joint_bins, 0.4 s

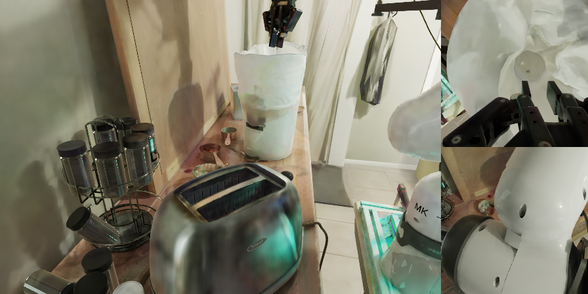R joints -91 -8 40 -100 16 87 80, 378 -332 349, 10 22 -97, 77 -64 -6, 25. Camera 272 532 426, 28 -86 -43, -95 -30 -2

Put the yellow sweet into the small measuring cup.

128 103 123 121 139 116 128 71
